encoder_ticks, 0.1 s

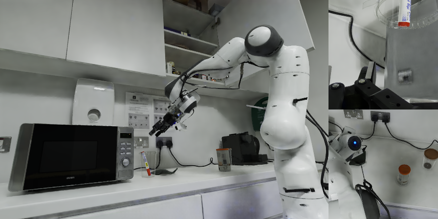R joints 19 -14 8 -135 66 162 -75, 547 283 223, 55 56 -62, -72 69 -1, 87. Camera -341 606 125, 88 -40 26, -40 -91 -4
2269,1888,2139,512,2798,3892,1189,87

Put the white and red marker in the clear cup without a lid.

2269,1888,2139,512,2798,3892,1187,87
